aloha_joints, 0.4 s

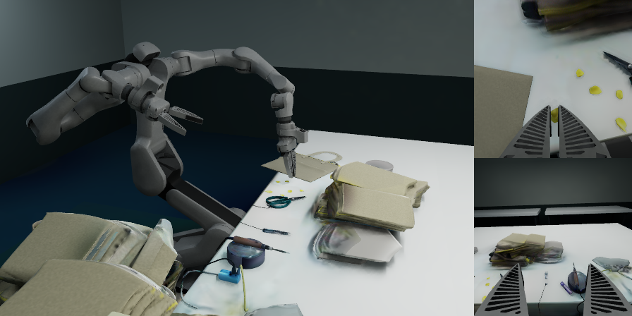R joints -136 -30 103 -167 135 -57 -37, 352 -334 385, 93 0 -38, -1 -100 -3, 119. L joints -15 37 120 -75 -141 52 34, 588 188 42, 17 -4 -98, -22 -98 0, 13. Camera 997 -1668 808, -32 88 -34, 94 34 0
[-0.261, 0.640, 2.088, -1.317, -2.460, 0.905, 0.600, 0.11, -2.378, -0.527, 1.800, -2.921, 2.361, -0.999, -0.648, 0.99]

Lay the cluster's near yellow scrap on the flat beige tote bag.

[-0.226, 0.673, 2.031, -1.179, -2.288, 1.031, 0.447, 0.07, -2.378, -0.527, 1.800, -2.921, 2.361, -0.999, -0.648, 0.99]
